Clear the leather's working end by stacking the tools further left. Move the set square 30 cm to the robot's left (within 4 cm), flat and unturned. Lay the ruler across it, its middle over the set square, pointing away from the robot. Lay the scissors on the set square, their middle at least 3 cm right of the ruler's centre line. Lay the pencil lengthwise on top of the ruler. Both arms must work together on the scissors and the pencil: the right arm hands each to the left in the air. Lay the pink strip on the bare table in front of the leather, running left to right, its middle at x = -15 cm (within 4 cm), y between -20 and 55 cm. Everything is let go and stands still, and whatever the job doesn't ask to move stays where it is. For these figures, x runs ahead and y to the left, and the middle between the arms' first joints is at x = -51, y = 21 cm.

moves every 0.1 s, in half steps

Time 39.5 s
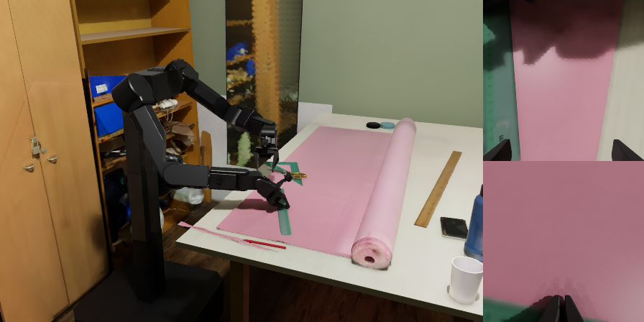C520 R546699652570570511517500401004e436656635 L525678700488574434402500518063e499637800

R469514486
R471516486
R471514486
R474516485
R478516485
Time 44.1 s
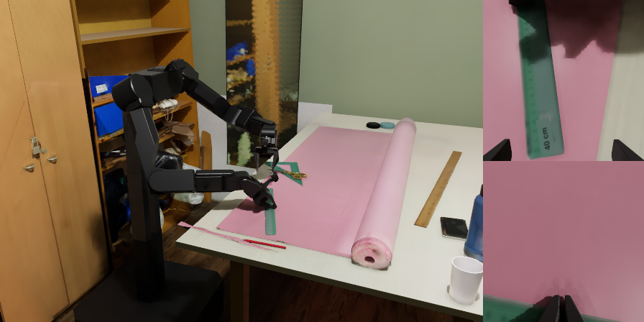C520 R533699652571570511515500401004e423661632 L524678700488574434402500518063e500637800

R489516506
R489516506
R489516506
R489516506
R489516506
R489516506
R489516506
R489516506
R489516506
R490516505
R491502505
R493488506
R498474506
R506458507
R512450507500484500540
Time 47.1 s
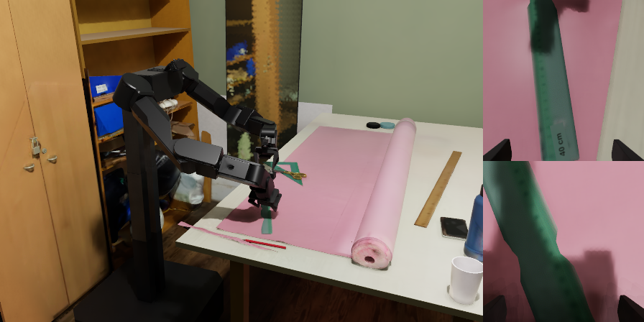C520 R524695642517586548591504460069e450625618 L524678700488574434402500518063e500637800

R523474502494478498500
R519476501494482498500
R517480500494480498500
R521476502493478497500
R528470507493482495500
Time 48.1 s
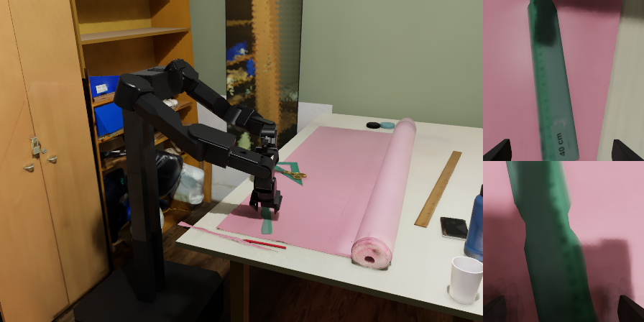C520 R523696638507589545597505475069e461613624 L524678700488574434402500518063e500637800

R526472517502496494500
R512486509
hold
hold
hold
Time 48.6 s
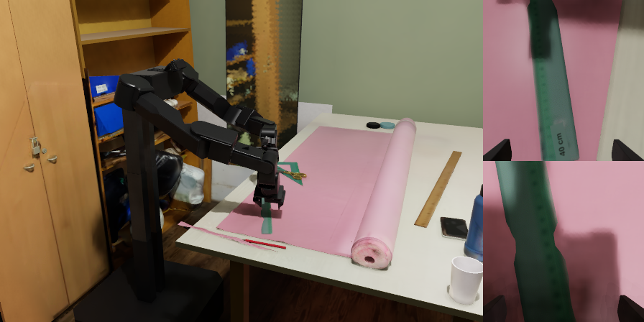C520 R527692641509588546597502477069e463611625 L524678700488574434402500518063e500637800

hold
R490506503501488498500
R484510507500474496500
R479518505494470498500
R483512511497472497500
R491514505497484497500
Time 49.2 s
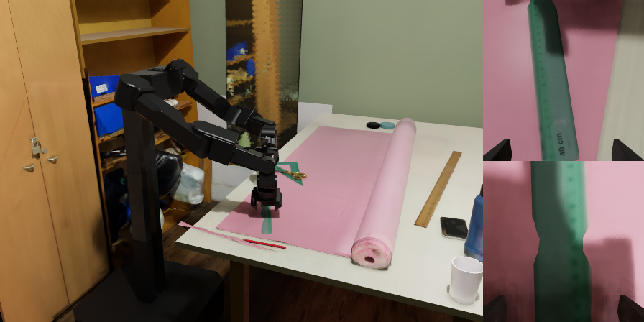C520 R523696642503588548600501493069e464611627 L524678700488574434402500518063e500637800

R496514505498492499500
R497510501
R498510499
R501510503
R499512502
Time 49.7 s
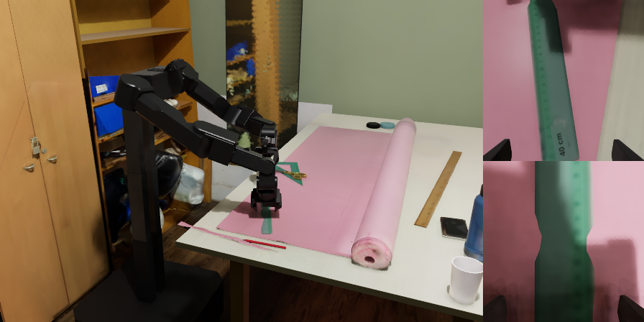C520 R523697642502588548600500496069e465611627 L524678700488574434402500518063e500637800

R499514504
R497516503
R497516503
R496516505
R497516503
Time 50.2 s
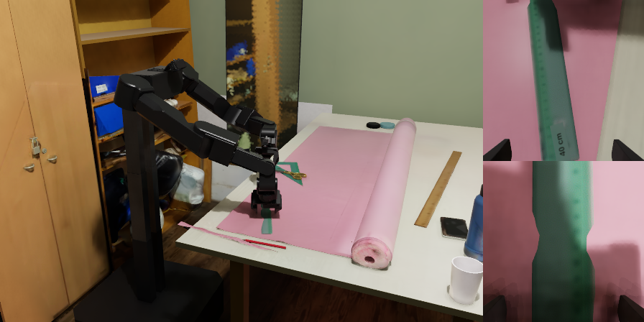C520 R523699642502588548600500496069e465612628 L524678700488574434402500518063e500637800

R497516503
R497518503
R497514503
R496512505
R496512505
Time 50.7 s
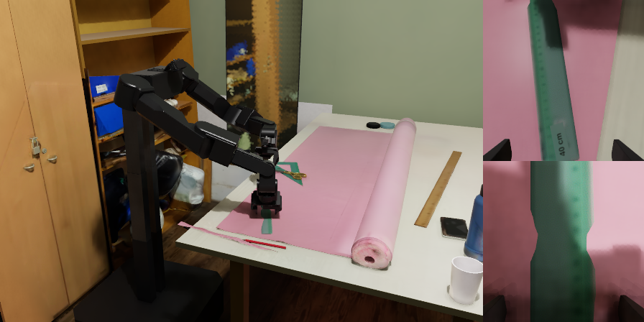C520 R523699642502588548600500495070e466612629 L524678700488574434402500518063e500637800

R496512505
R496512505
R496512505
R496510505
R496510505
R496512505
R496510505
R496512505
R496512505
R496512505
R496512505
R496514505
R496514505500500500495
R496512505500500500495
R496512505500500500495
R496514505500498500495
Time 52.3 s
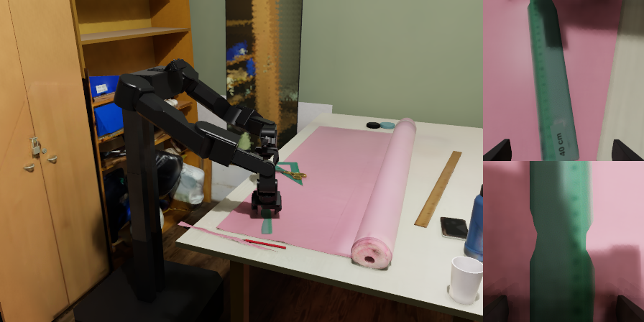C520 R523699642502588548600500495066e466612630 L524678700488574434402500518063e500637800

R495514507500498500495
R495514507500498500495
R495512507500498500495
R495512507500498500495
R495512507500498500495
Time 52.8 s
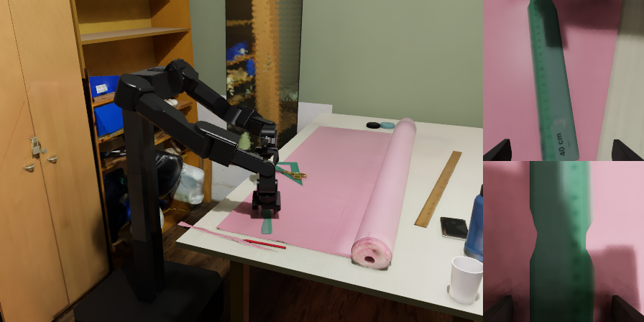C520 R523699641502588548600500495060e466612630 L524678700488574434402500518063e500637800

R494512504500500500495
R494512504500500500495
R494512504500498500495
R493510508502498501495e502508507
R491510505501500503495
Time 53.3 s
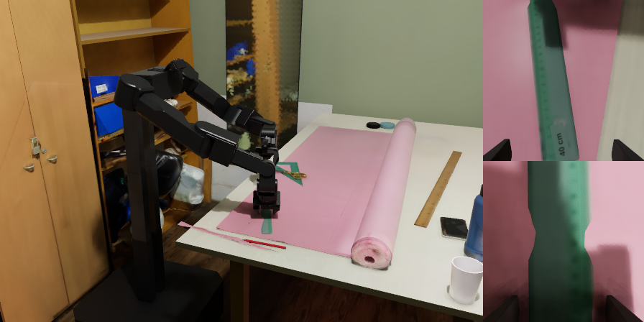C520 R523699641503588547600500494053e466612629 L524678700488574434402500518063e500637800

R492510503500498500495
R494510504500498500495
R494510504500498500495e500510504
R494510504500498500495
R494510504500498500495
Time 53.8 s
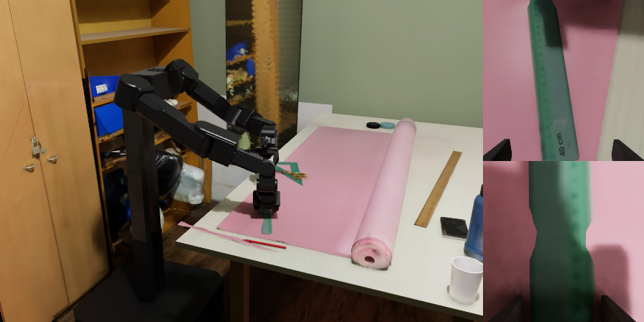C520 R523699641503588547600500494047e466612629 L524678700488574434402500518063e500637800

R494510504500498500495
R494510504502498501495
R494510504502498501495
R495510507500498500495
R496510509500498500495
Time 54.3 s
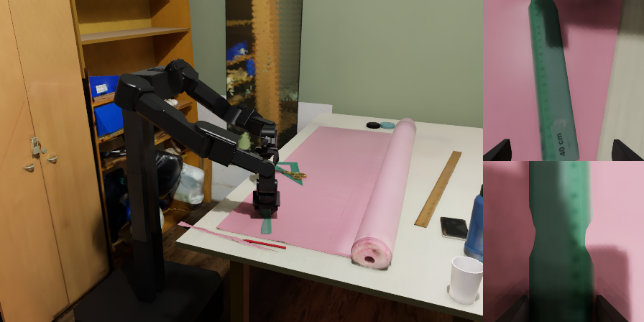C520 R523699641502588547600500495041e466612629 L524678700488574434402500518063e500637800

R495510507500498500495
R496510505500498500495
R496510505500498500508
R495510507
R495510507
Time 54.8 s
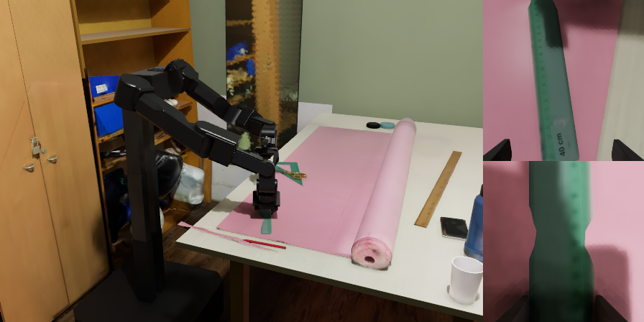C520 R523699641503588547600500495041e465611629 L524678700488574434402500518063e500637800

R495510507
R495510507
R495510507
R495510507
R496510505
R496510505
R495510507
R495510507
R495510507
R495510507
R495492507
R495474507
R496448511504500500500
R502426507505502498500
R507422520504504495500
